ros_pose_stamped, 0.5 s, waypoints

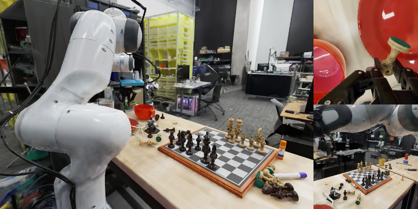R 455 525 115, -3 1 -100, -97 23 3, 26. Camera -99 -388 398, 64 72 -25, 75 -66 0
pose: {position: {x: 0.4548, y: 0.5250, z: 0.1148}, orientation: {x: 0.622, y: -0.783, z: -0.011, w: 0.008}}
gripper: {position: 0.0259}

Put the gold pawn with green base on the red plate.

pose: {position: {x: 0.4079, y: 0.5109, z: 0.0533}, orientation: {x: 0.611, y: -0.792, z: 0.001, w: 0.004}}
gripper: {position: 0.0000}
